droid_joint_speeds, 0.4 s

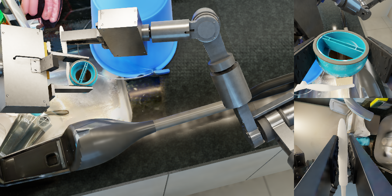R joints 153 -96 -104 -66 75 70 38, 585 93 475, 24 96 -13, 10 -16 -98, 11. L joints -147 -84 120 -109 -79 93 19, 472 75 500, -2 -84 -54, -99 8 -9, 59. Camera 78 32 1266, 37 -9 -92, -24 -97 0

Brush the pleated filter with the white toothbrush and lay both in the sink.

[0.01, -0.05, 0.07, 0.02, -0.07, 0.04, -0.01, 1.00, 0.00, 0.00, 0.00, 0.00, 0.00, 0.00, 0.00, 0.81]
